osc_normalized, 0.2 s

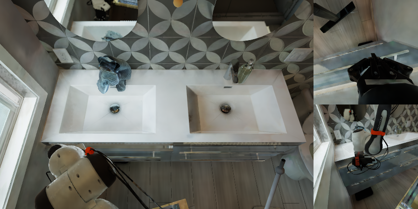R 444 240 -110, 10 -2 -99, 50 86 4, 0. Camera 86 -133 1098, 44 -11 -89, -25 -97 0

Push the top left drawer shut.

[0.051, -0.017, -0.002, 0.000, 0.000, 0.000, 1.00]
